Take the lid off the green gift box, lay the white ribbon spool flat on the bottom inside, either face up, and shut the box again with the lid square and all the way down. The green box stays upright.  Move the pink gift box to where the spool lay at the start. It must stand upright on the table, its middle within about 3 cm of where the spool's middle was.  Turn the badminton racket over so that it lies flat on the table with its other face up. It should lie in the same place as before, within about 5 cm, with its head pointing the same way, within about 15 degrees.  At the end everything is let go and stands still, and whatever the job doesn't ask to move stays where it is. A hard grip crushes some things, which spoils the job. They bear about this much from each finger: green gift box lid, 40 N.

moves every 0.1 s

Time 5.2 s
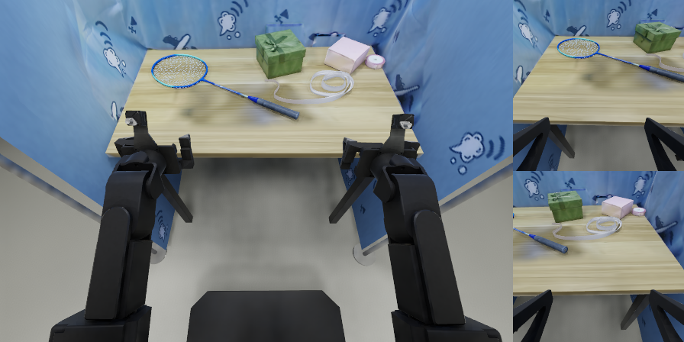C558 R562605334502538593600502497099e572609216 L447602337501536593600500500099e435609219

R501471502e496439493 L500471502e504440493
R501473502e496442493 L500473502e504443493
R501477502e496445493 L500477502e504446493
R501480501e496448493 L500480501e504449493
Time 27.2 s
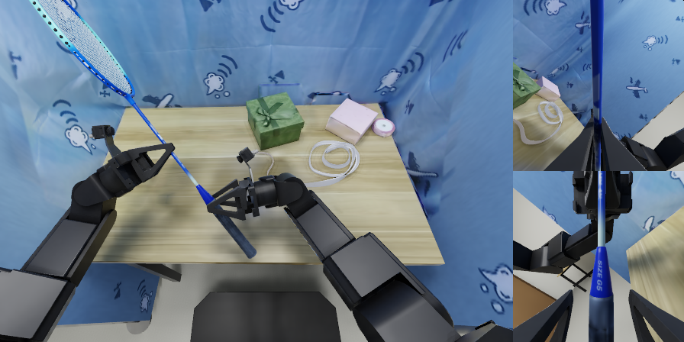C558 R475615298403501478485574565057e565607248 L458592320586473543511427432007e403593229

hold
R514500504
R528499507
R541504510500503496500
R548506512500505494500
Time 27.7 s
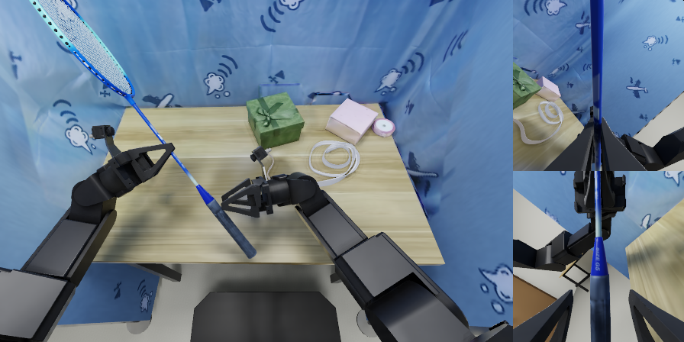C558 R484616300402501479487576563057e572606247 L458593320586473543511427432007e403593228

R552501516499511491500e543494487 L501505503495498503494
R553505517496516486500e544495476 L501511506490496506494
R557507513497518482500 L502515505485494509494
R555503515497520483500 L502519506481492512494
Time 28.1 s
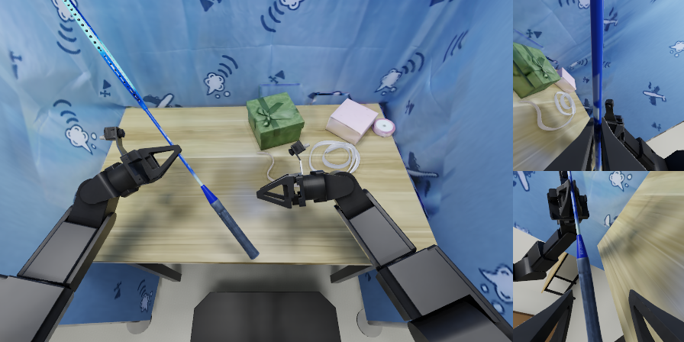C558 R504620308402521501518581555057e586605240 L460601325583492555523416451007e403593226

R552498515497519484500 L501517505481493513494
R552499516497519483500 L500514506482494513494
R553499517497519482500 L502514507482494513494
R553500515497519482500 L504515507482494513494
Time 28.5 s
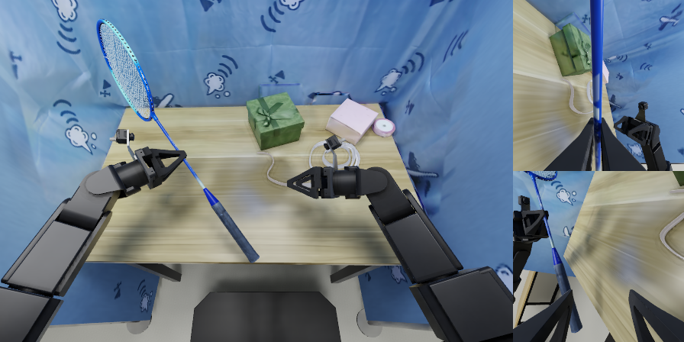C558 R525623315415546524552577537057e595603231 L458613328574526562543411486007e401591225

R553500516497519482500 L505515508482494513494
R552500516496519483500 L504510513484494513494
R552500516496519483500 L504508515484494513494
R552500516496519482500 L507510515483494512494
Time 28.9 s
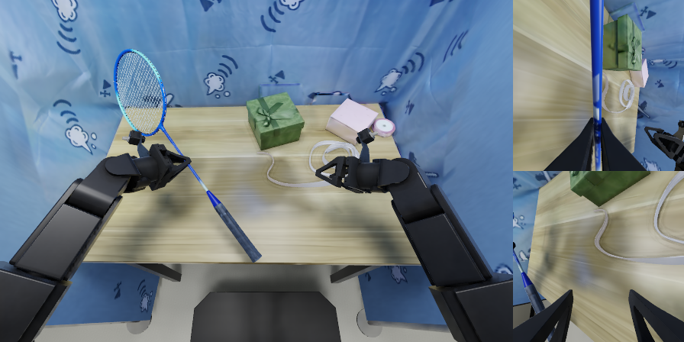C558 R545627323439568541577562511057e599601229 L457624332557559558560422520007e402590234

R552500516496518482500 L508511515483494512494
R552499519496518482500 L512513515482494511494
R553497522496519482500 L511516516481494511494
R552495524497519482500 L507519517480493512494
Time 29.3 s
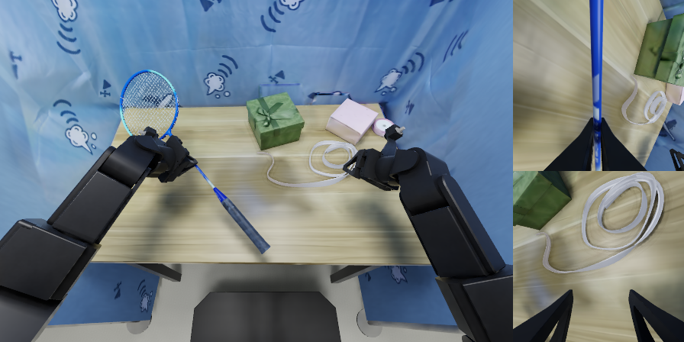C558 R566629328472584547590540481057e601600233 L459632336540582541567444548007e407590250

R552500522495518482500 L505521517480493512494
R553507519493519482500 L505522516480492512494
R556507521493520481500 L502524515479492513494
R555507520492519482500 L502525515479492513494
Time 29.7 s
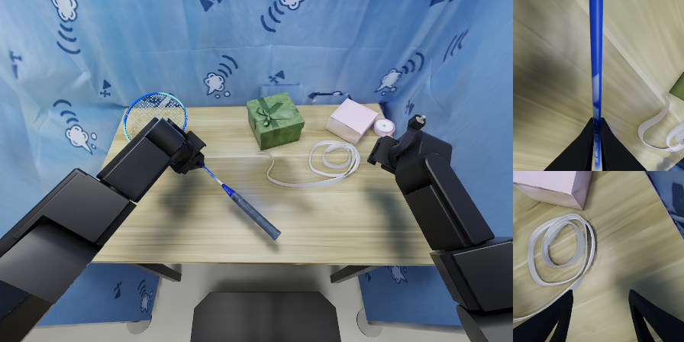C558 R584631335503590544588518457057e602598242 L460641340524595520567469567007e416586268

R546506517493516485500 L499528515480492514494
R539505513495513487500 L498532513480492513494
R524503506497506492500 L495530507487494509494
R511502503498502497500 L492525503494496506494
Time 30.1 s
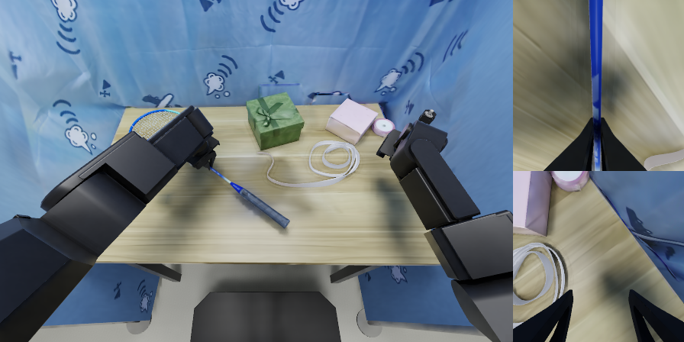C558 R596633340524590536581502441057e602595251 L463652345510599497564495577007e433579285

R507499502 L490521499497497503494
R506498502 L493518501498498502494
R506497502 L498508502
R506497503
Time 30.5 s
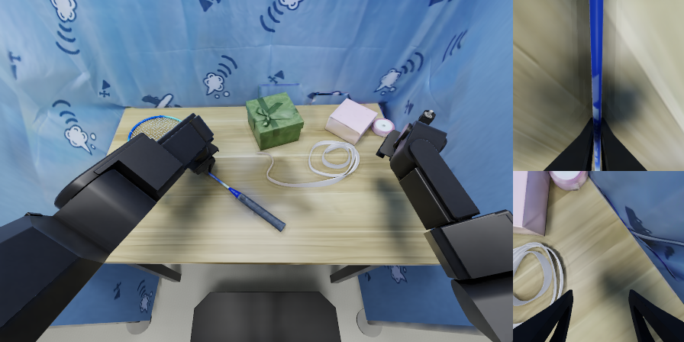C558 R597634340524590535581501441057e602595251 L460660344507600495563499578007e437580286

R506497502
R505497501
R503498500
R502499500
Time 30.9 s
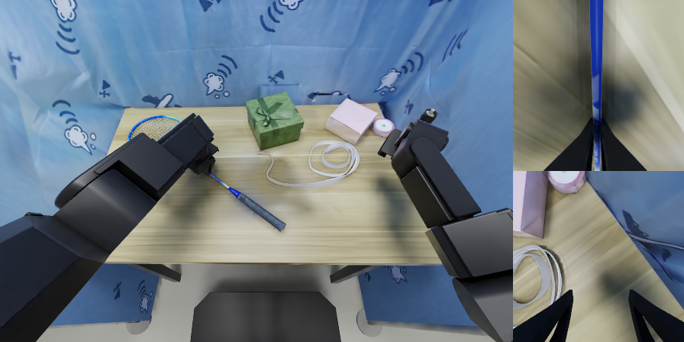C558 R598633340525590535581500441057e602594251 L460660345507600495562499578007e437580286

R501499500
hold
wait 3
R503499499501501499460 L499499500500500500530
R506499498503501498460 L499499500500500500530
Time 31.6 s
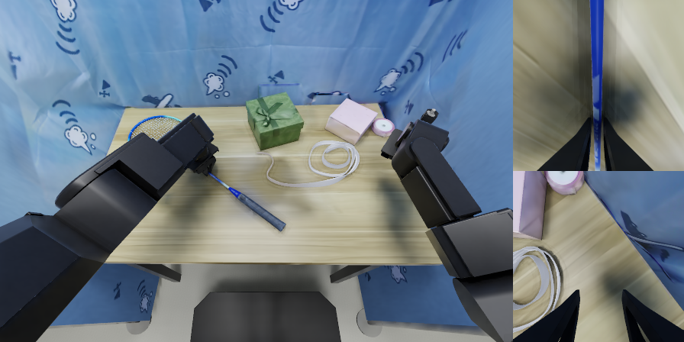C558 R599633340527590536580500441033e602594251 L460660344507600495562500578021e437580287

R504500497502501499472 L500490501501500500523
R500500496500500501493 L500482501501500500506
R499500497 L503462503
R500500497 L497448502502503501500
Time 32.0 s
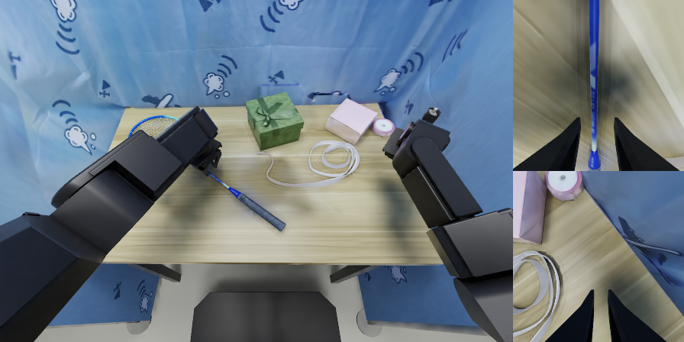C558 R600632341528589537580500440014e602594251 L464651343509599492561501579035e435578287

R499500497 L506443505507512503500
R499500497 L522444504510519503500
R498500497 L542459496509525502500
R498500498 L546471492509528504500
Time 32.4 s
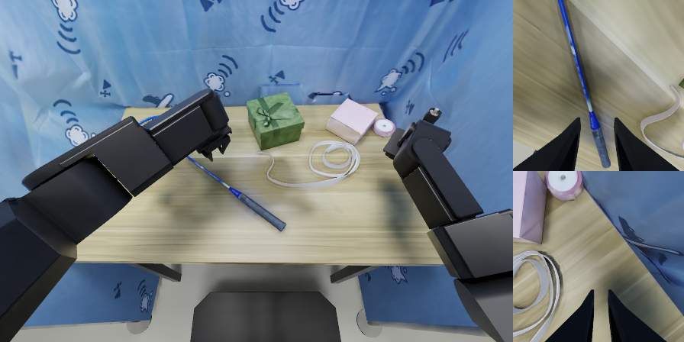C558 R600632340528589537580500440014e603594251 L473634343503600501579497562035e430572291

L545479489509528505500
Re504496501 L548479489509528504500
Re505496502 L551479487508528503500
L555478487508529503500
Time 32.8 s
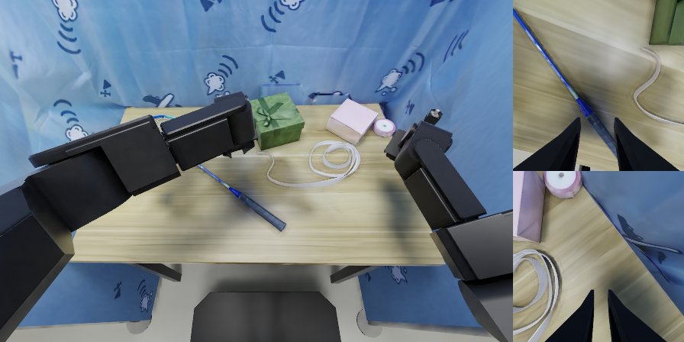C558 R600633339527589536580500440014e604594250 L487628340498599511594498534035e434568295

R498499502 L545482489506524502500
R497499501 L534486490504519502500
R497499501 L516493494502510502500
R498499501 L507496497501504500500
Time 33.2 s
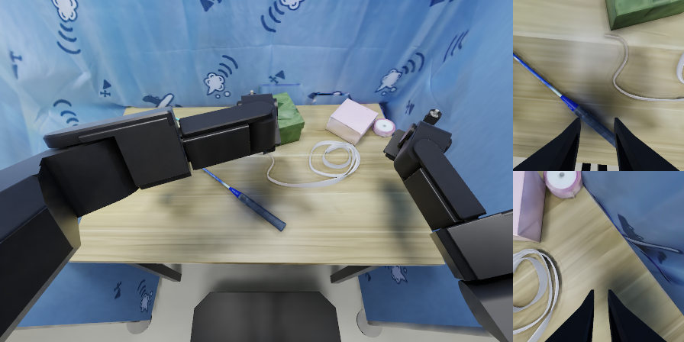C558 R600633339527589536580500440014e604594251 L501623338498598517600500509035e440563299

R499499501 L503498498
L502498497
L502499497
L502499497
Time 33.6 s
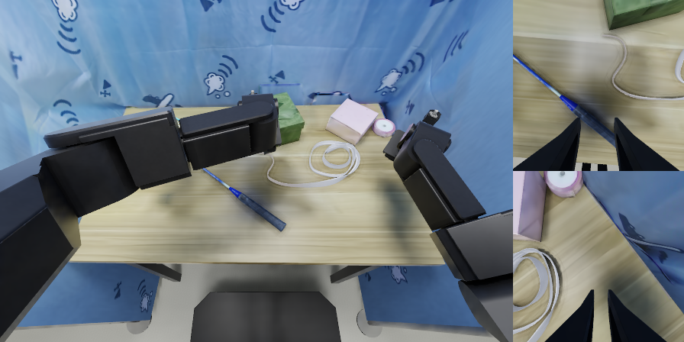C558 R600633339527589536580500440014e604594251 L501623338499598517600500509035e440563299

L501499498
L500499498
hold
hold
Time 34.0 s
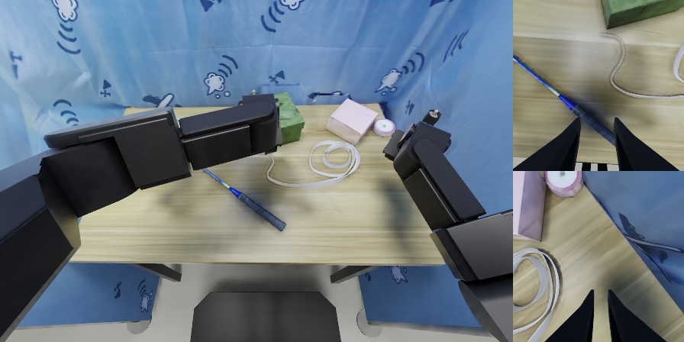C558 R599633339527589536580500440014e604594251 L502622337499598518600499508035e440563299

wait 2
B506499500
B510498500
B515497500
B519496500
B520496500
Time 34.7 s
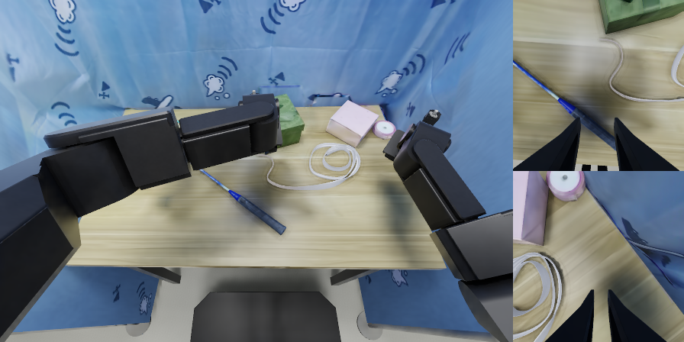C558 R593634345527589536580500440014e597595256 L495623342499598518600499508035e434565304

B520496500
B520496500
B520496500
B520495500
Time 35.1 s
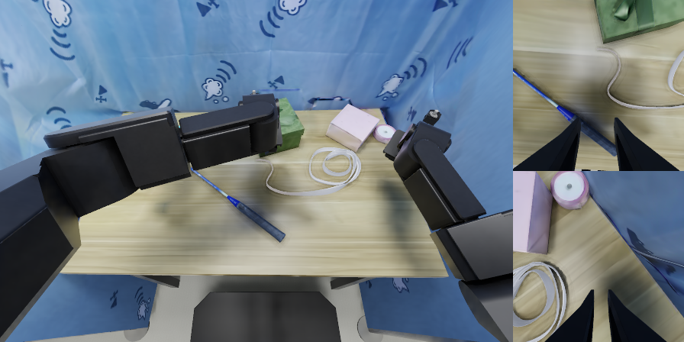C558 R597632342527589536580500440014e601593253 L499621340499598518600499508035e438562302

B520495500
B520495500
B520495500
B520496500
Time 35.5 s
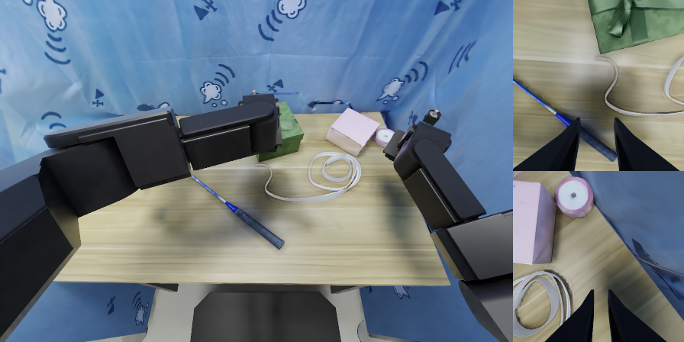C558 R600631348527589536580500440014e604592259 L502621345499598518600499508035e440562307

B520496500
B520496500
B520496500
B520496500
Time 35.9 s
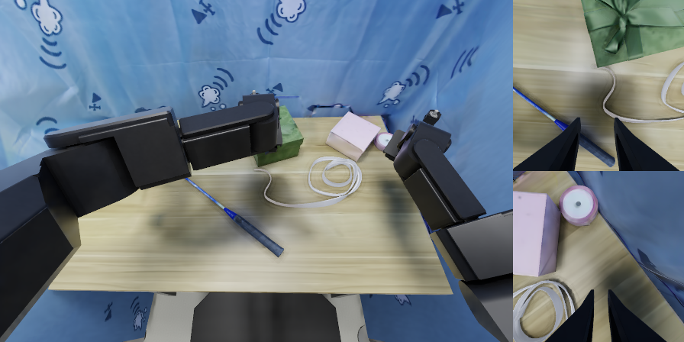C558 R599632341527589536580500440014e603593252 L502622339499598518600499508035e440563301

B520495500
B520495500
B520495500
B520496500
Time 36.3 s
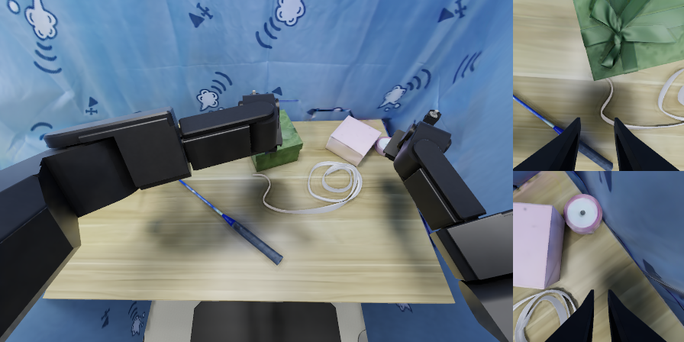C559 R599632341527589536580500440014e603592252 L501621339499598518600499507035e440562301

B520496500
B520496500
B520496500
B520495500
